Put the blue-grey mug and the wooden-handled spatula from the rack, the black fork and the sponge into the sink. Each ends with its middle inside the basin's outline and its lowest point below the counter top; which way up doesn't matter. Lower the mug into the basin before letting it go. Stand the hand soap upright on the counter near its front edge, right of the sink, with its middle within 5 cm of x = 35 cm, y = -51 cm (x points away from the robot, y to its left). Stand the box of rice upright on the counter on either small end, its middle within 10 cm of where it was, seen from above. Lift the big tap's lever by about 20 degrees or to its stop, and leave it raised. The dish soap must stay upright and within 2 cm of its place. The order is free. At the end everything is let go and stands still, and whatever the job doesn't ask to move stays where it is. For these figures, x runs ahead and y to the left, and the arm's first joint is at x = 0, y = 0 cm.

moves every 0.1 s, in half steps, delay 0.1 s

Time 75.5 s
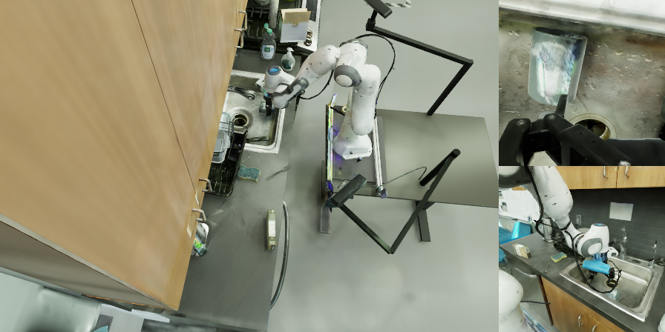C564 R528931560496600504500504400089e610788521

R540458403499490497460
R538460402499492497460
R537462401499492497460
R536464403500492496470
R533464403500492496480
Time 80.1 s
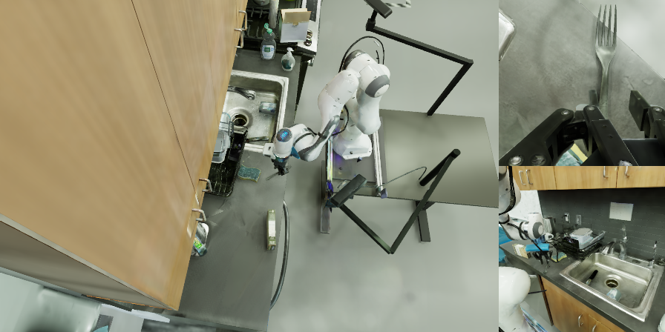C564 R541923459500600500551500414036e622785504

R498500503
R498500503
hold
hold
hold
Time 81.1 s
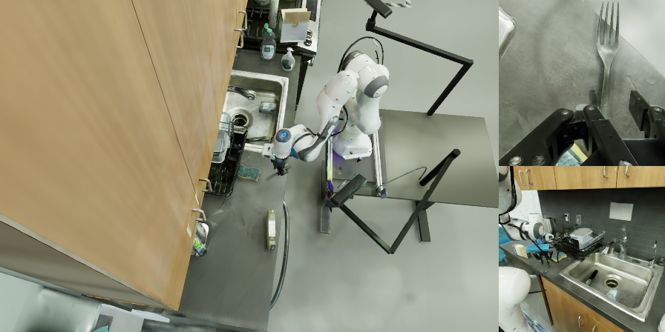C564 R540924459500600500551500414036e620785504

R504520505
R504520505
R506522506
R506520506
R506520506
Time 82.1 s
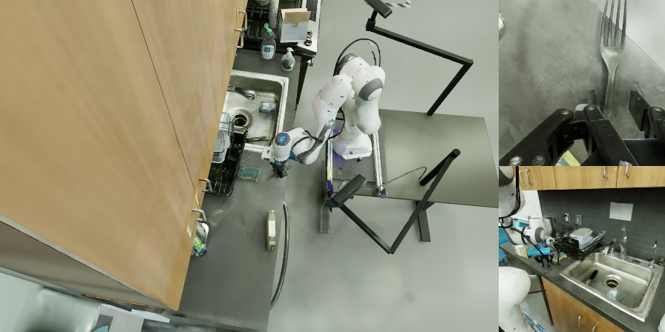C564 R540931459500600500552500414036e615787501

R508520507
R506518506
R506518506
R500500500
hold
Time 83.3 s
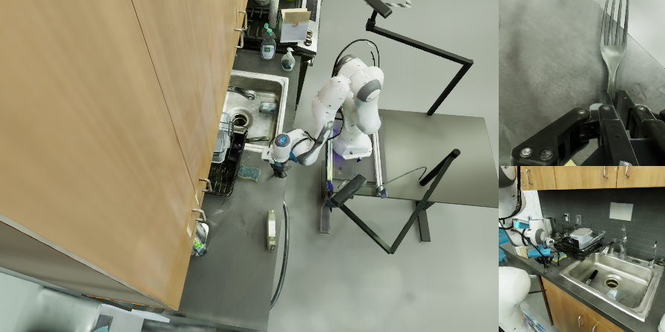C564 R539933459500600500552500415009e614788501

R505496503501500498492
R505496503501500498492
R505496503501500498492
R505496503
R505496503
R505496503
R503496502
R503496502
R503498502
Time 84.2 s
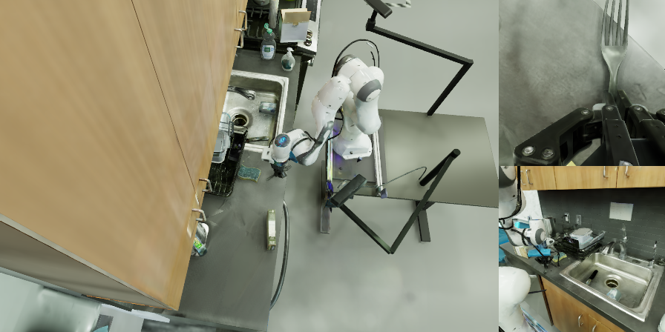C564 R540933459500600500552500415009e614788501

R503498502
hold
hold
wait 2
R499474502
R499452502
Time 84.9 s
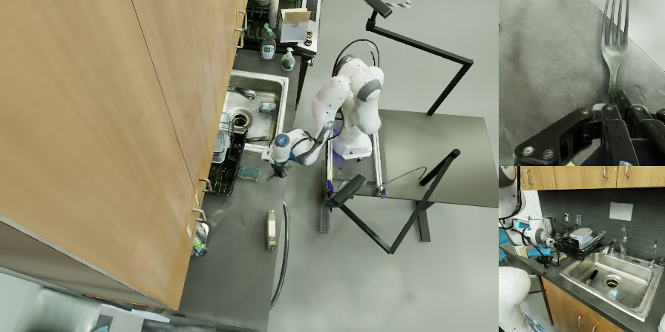C564 R540932459501600501552500415009e616787502

R494428515499498502492
R488412528498494503492
R480420551498492503492
R474434568496490502492
R471456582496490502492
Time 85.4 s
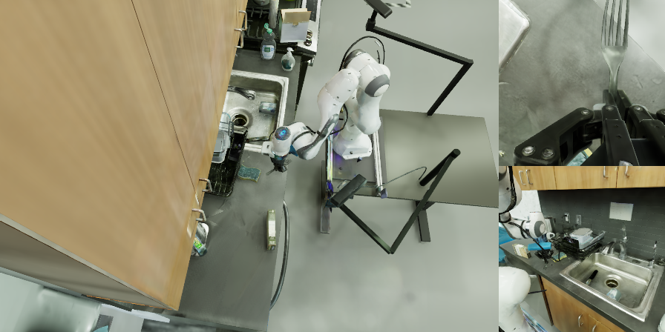C564 R538920463500600501554501416009e623785506

R472474588496490502492
R474488589496490502492
R477496588497490501492
R477500588497490501492
R477504588496490502492
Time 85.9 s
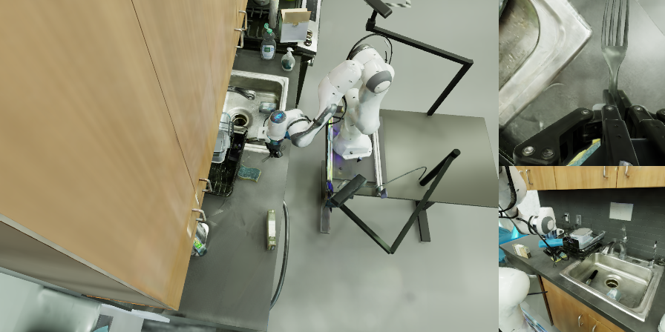C564 R532915481499600500560501420009e627784511

R476508590496490502492
R474510589496490502492
R473514586495490504492
R471518585495490504492
R468524583495490504492
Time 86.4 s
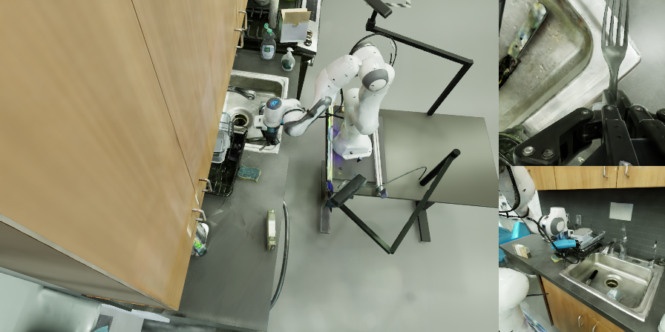C564 R528915497499600499564500423009e626784513

R464530583495490504492
R462540582495492504492
R457546582497492505492
R455556578497492505492
R454562575497490505492
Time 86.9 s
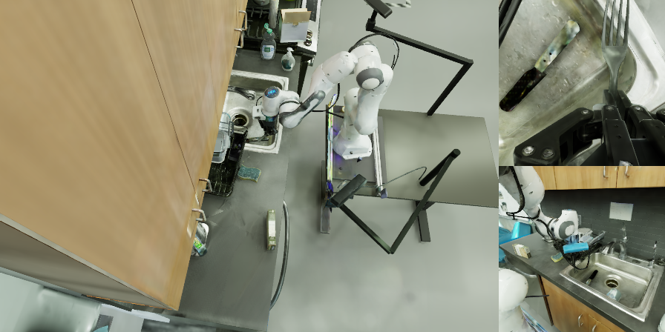C564 R526919513498600498569500427009e623784515

R456576564497490505492
R456588556497490505492
R461600540499490506492
R465608528500492504492
R469610517500492504492
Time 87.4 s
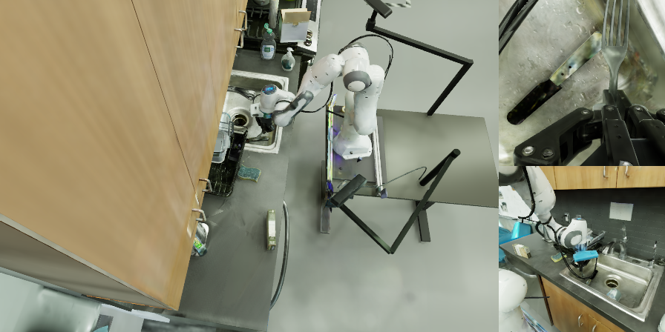C564 R523932523497600495574499432009e610788514

R472606509500494504492
R473584507
R474572508
R474562508
R474556508
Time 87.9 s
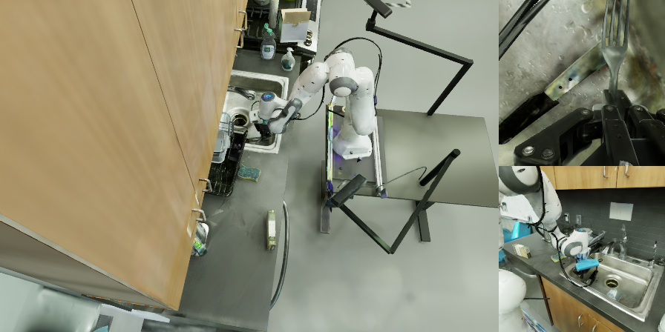C564 R522945523497600495576499435009e599793512

R477546508
R479544509
R481540510
R481538510
R481538510
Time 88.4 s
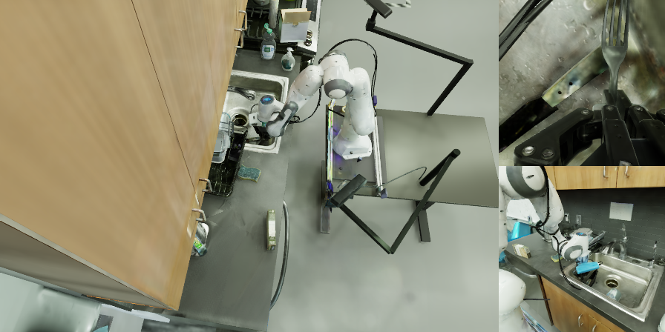C564 R521951523497600495576499435009e593796512

R482534508
R483534509
R483534509
R483530509
R483526509
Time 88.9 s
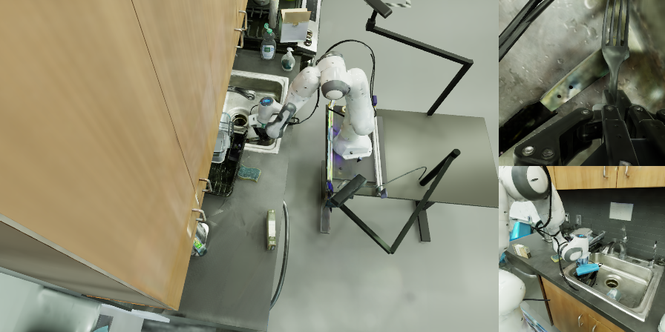C564 R521953523497600495576499435009e591798512

R483522509
R485520510500500504520
R488518509501500503520
R492514507501500503519
R496506502502500501510
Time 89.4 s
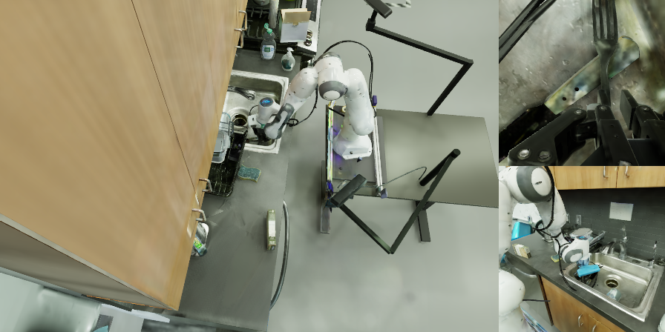C564 R519956524495600495576500435023e589800513

hold
R499496497
R501496498
R502496497
R504496498
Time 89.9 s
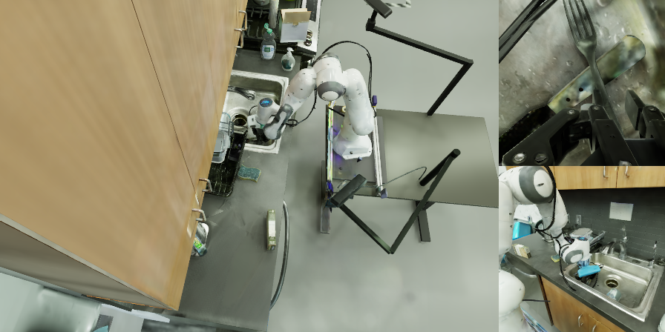C564 R518957524495600495576501435028e587800513

R504496498
R504496498
R503496499
R504496500
R503496502
R502496504
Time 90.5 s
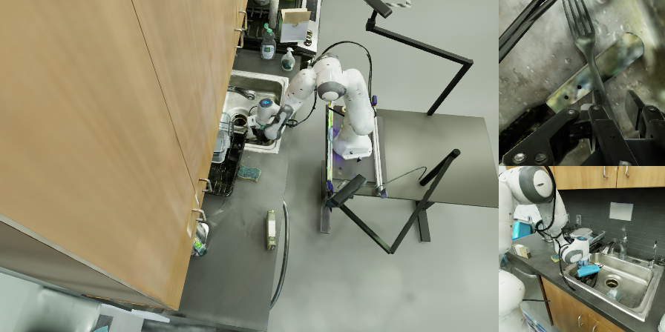C564 R518957523495600495576501435028e587800513

R503496502
R503496502
R504498500
R503498499
R504498498
R504498498
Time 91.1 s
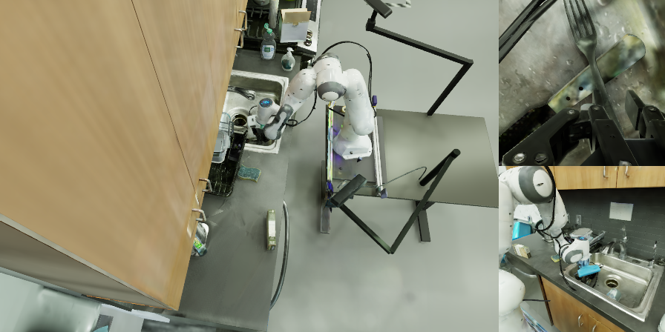C564 R518957524495600496576501435028e588800513

R504498500
R503498499
hold
hold
hold
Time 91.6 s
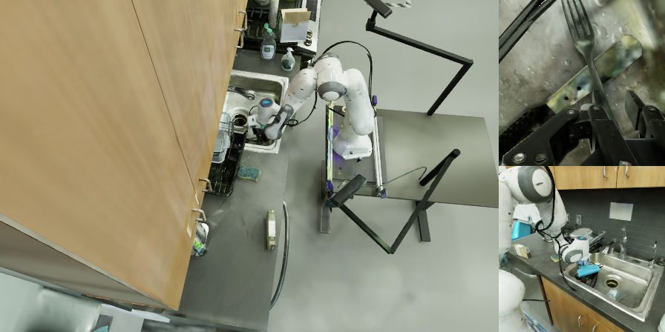C564 R519956524495600496576501435028e589800513

hold
R502478501
R503454502
R505418496497506501500
R508390486496510502500
R509376464495516504500
R513374445495520504500
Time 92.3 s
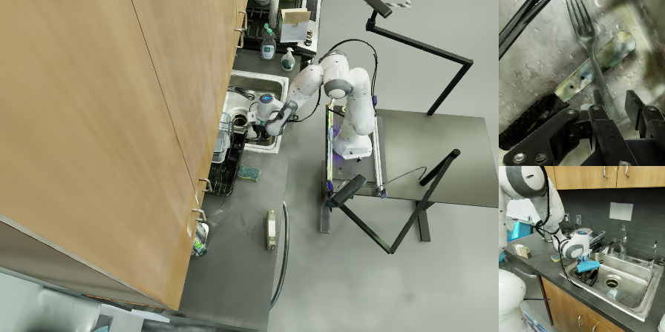C564 R518946524494600496574502433028e596795512

R516390433495522504500
R515406430497522505500
R512422431497522505500
R510430432497522505500
R505436431496524507500
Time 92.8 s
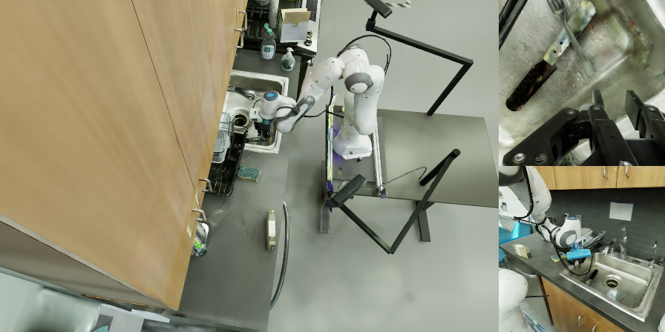C564 R519926510490599495563503422028e614786512

R502438429496524507500
R498442423496524507540
R498444420495524504540
R495450416495526504540
R492454414496528507540
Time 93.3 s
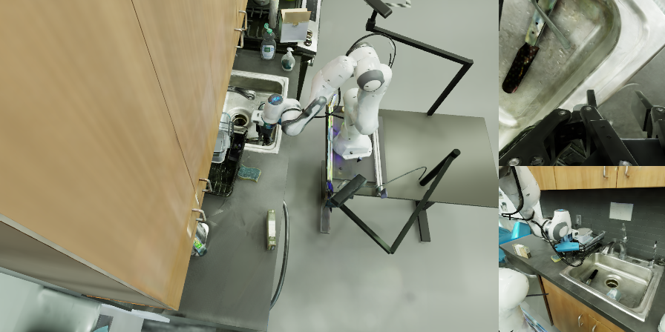C564 R519916498485599495551503414045e623784513

R487460411496530507539
R483464409496530507530
R477468408496530507520
R472472408496532507511
R466480407496534507500
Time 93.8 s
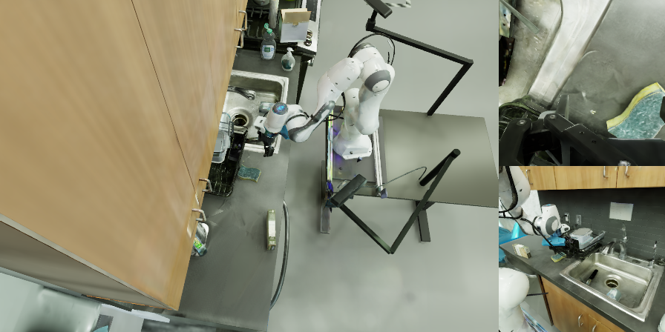C564 R519909481480598496533503406089e627784511

R463488405495536509500
R458502404495538509500
R454516408496538507500
R455522426494528506500
R453532438495524504500
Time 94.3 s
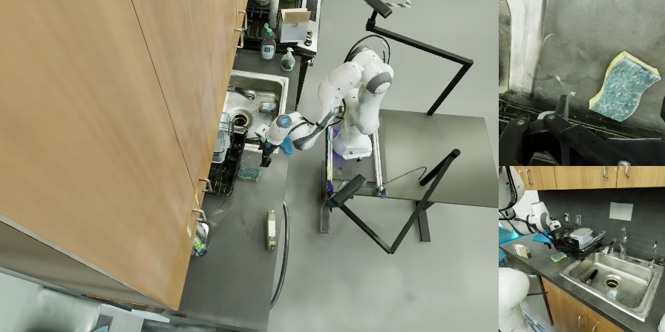C564 R516906467474596500509503400090e625784508

R453536450495522504500
R457538454495520504500
R463532460495514504500
R467532465496508502500
R470530471496504502500
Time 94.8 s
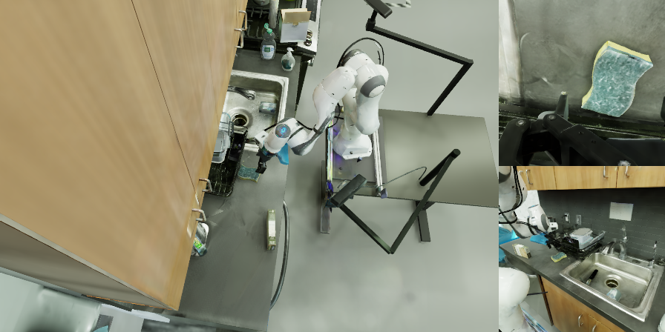C564 R512910461471596503495502400090e618786505

R471530474497504501500
R472532477
R472528477
R473528480
R473528480
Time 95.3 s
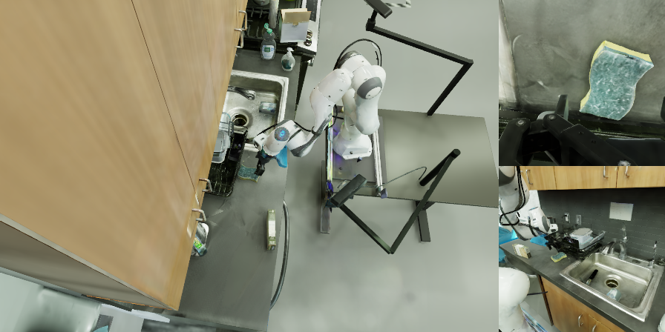C564 R511913460471596503493501400090e616787504

R474524481
R475520483
R475516483
R477514484
R477514484
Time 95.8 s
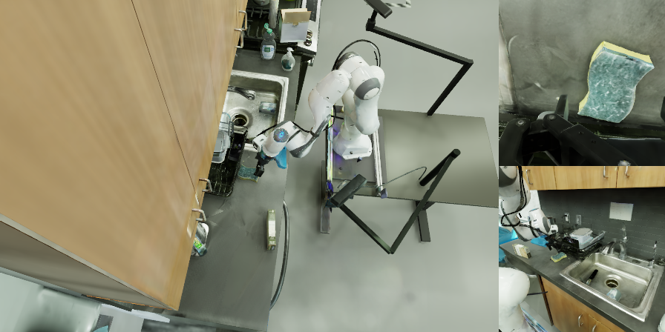C564 R511915460471596503493501400090e613787503

R479514485
R480514486
R487512490
R491506495
hold
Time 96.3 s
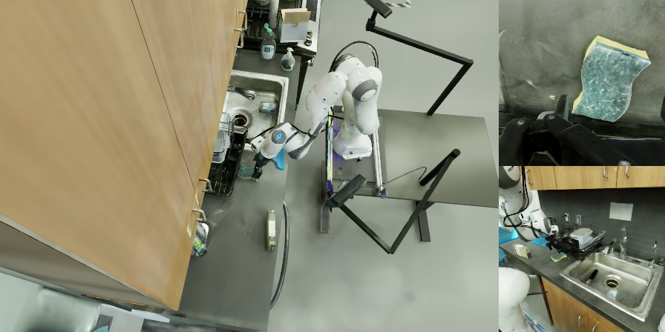C564 R508917458471596502493500400090e611788502

hold
R503496502
R505496503
R505496503
R505496503
R505496503
R505496503
R505496503
R505496503
R505496503
R505498503
R505500503
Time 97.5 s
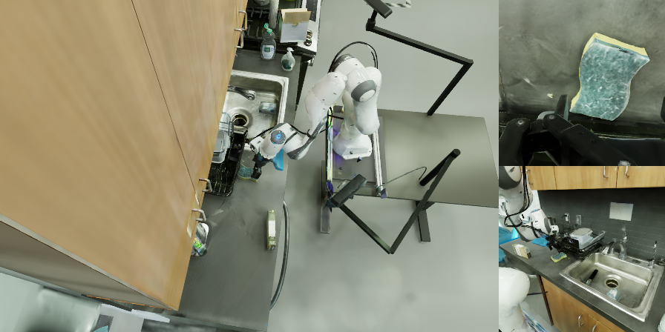C564 R507916457470596502493500400090e610789502

R505500503
hold
hold
hold
hold
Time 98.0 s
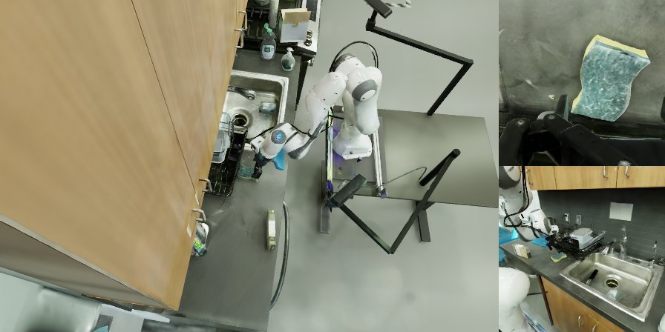C564 R508916458471596502493500400090e610789502

hold
R494518499
R488534500
R484552500
R478562499
R475558495
R474554492
R471546490
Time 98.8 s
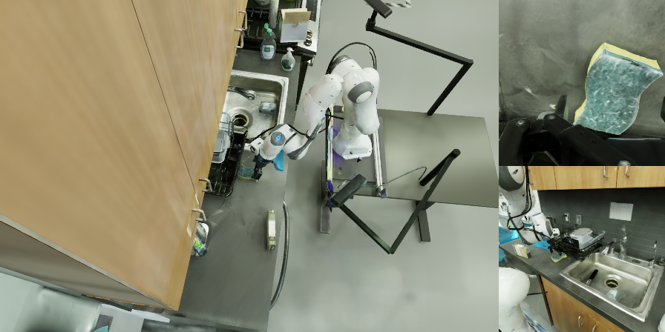C564 R508923459471596503495501400090e607790501

R469540489496504502500
R472532488496504502500
R472532488
R474530489
R474532489
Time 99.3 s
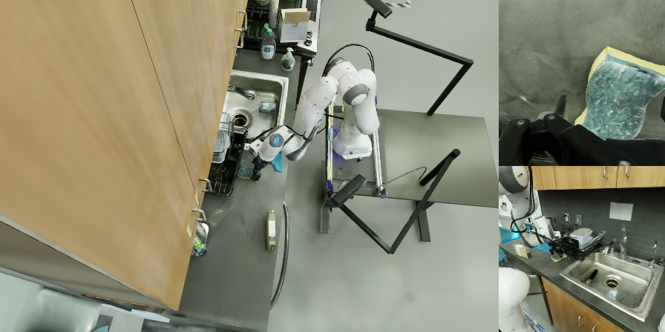C564 R507927459471596502495501400090e603792500

R475528488
R475528488
R475526488
R478522487
R479520488
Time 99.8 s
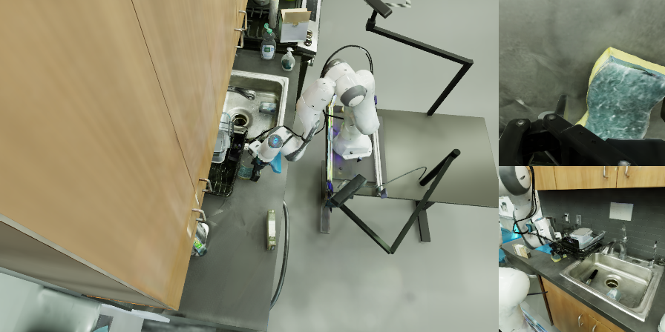C564 R506930460471596502495500400090e601793499

R480516486499504502460
R482516487499504502460
R482514487499504502460
R484516488499504502460
R485514489499504502460
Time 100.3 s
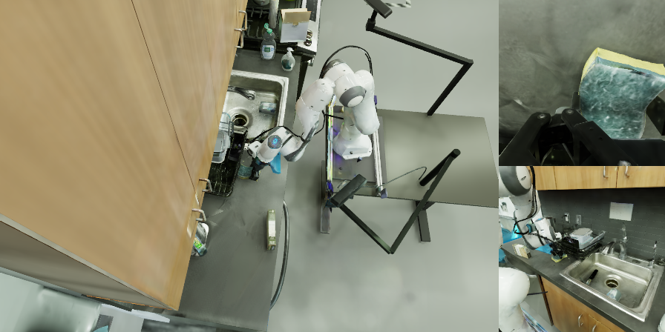C564 R505930459471596502495500400063e600794499

R489514491498502499460
R492514493498502499460
R496512495498500499460
R499510497
R501510498
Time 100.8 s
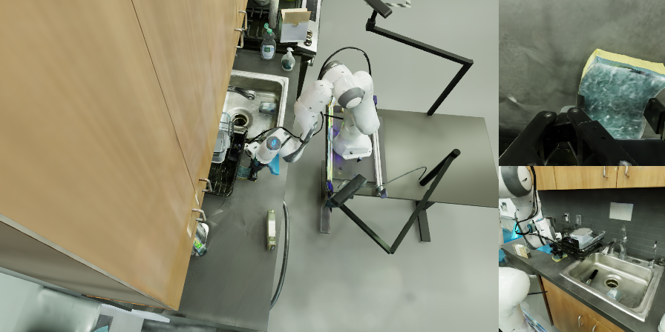C564 R503931458470595502493500400059e599795498

R501510498
R501508498
R502508497
R501510498
R501510498
R501508498
R502508497
R502508497
R502510497
R502510497
R508486498
R517464498498502499490
R531446514499510497490
R547428530499518495490
R565428556500524493490
R577436575500528493490
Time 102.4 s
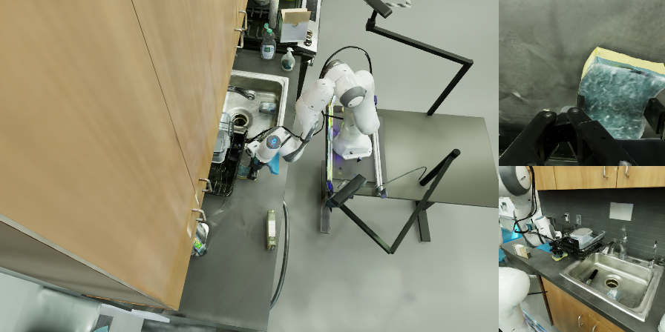C564 R503927459470595503489499401059e601793499

R584448590500530493490
R583460601498532492490
R581466604498532492490
R576470604497532494490
R572470604497532494490
